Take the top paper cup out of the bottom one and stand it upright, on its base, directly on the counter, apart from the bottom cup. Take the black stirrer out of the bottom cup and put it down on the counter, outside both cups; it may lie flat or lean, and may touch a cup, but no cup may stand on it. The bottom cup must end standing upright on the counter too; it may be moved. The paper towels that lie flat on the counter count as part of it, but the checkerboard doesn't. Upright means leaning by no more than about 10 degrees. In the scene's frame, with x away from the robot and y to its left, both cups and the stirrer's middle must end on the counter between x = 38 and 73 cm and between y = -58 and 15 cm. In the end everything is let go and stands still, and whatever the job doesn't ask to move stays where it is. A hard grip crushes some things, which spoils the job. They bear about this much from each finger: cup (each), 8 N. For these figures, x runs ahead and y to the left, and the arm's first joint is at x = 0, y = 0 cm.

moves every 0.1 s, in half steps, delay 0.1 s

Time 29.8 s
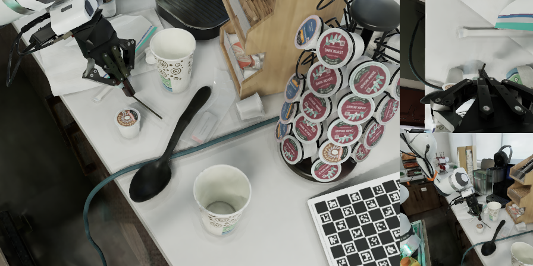C556 R464669389540585467559503580002e374531357

R503516516504496496498
R504508514504496496516
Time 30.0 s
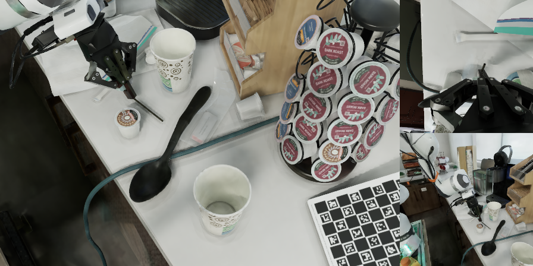C556 R464671390540586468560502580002e377532357

R502502512504496496516
R502498510504496496513
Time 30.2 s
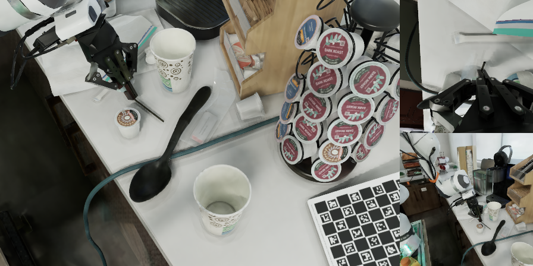C556 R465672390540586468559502580009e378532357

R500494510504496494500
R496476510506496498500
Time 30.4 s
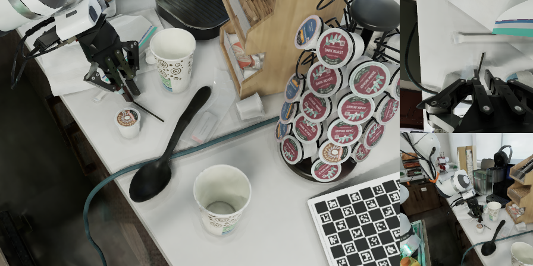C556 R465672390540586468559502580018e378532357

R492460510508498504500
R486426508512498510500
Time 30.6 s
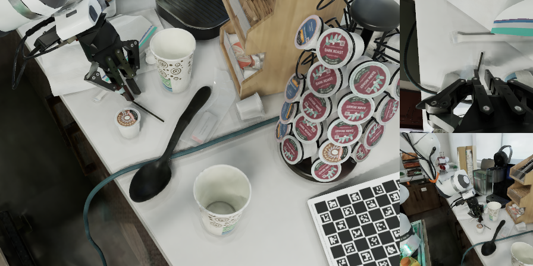C556 R465671391540586469559501580018e377532357

R482396507516496514500
R478372503517494517500
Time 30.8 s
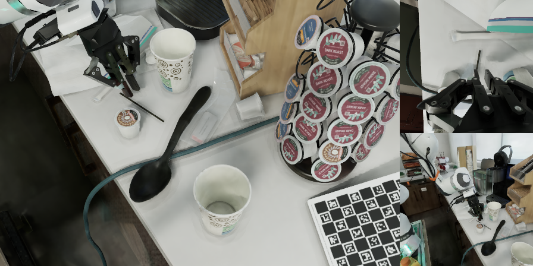C556 R465668392535589471561502580018e374531357

R472362499517492517500
R466366493513492516540
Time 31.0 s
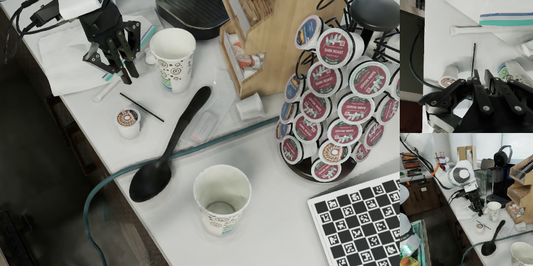C556 R465659393530592476561500580018e366529357

R460376493511494516540
R466414495508494512540
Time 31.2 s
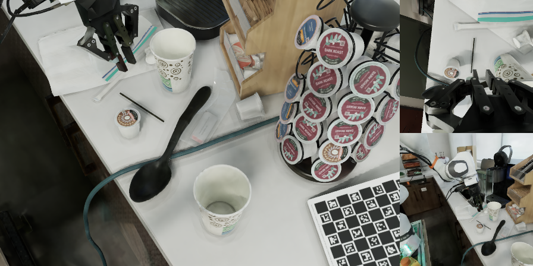C556 R464649393526594480560500580026e358528356

R474450499506494506540
R480480499502496504540
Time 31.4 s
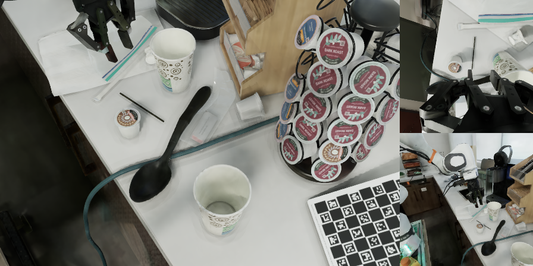C556 R462642393524595483560499580043e352528355

R482496499500496504540
R484500499500496504532
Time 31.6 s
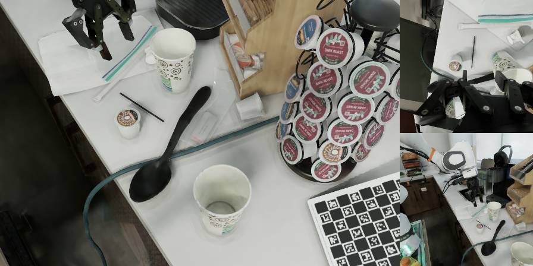C556 R462641393524596483559499580061e351528354

R484500499500496504523
R486498500500498502515
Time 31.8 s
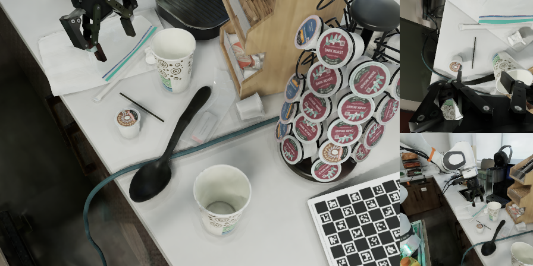C556 R462641393523596483559500581078e350528354

R490498498500500500506
R492498498
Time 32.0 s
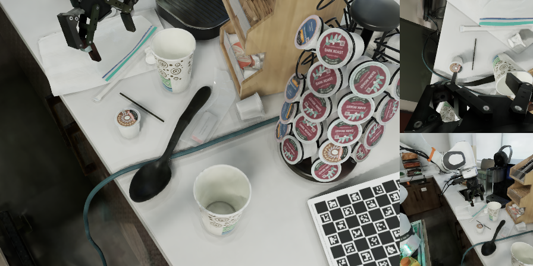C556 R461641393523596483558500581089e350528354

R494498496
R496498496
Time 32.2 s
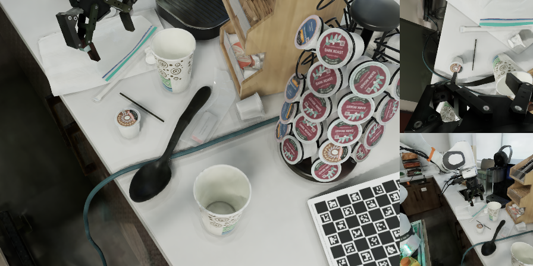C556 R460641393523596483558500581088e350528354

hold
hold
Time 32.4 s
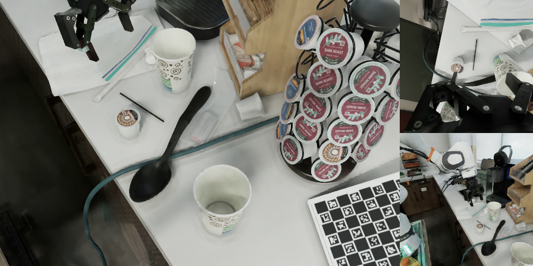C556 R460641393523596483558500581088e349528354

hold
hold
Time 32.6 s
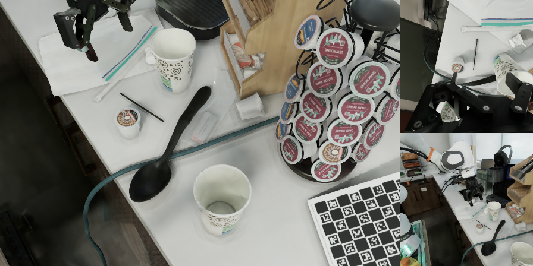C556 R460641392523596483559500581088e349528354

hold
hold
